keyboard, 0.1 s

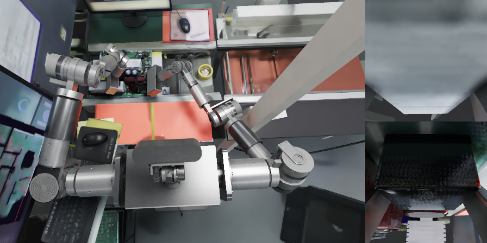R -246 1109 549, -69 73 -2, 4 1 -100, 49. L -448 1078 542, -57 82 -1, 3 1 -100, 55. Camera 1248, -1 96 29, 100 1 0

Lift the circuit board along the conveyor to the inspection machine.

R> f2 x42 L> f2 x40
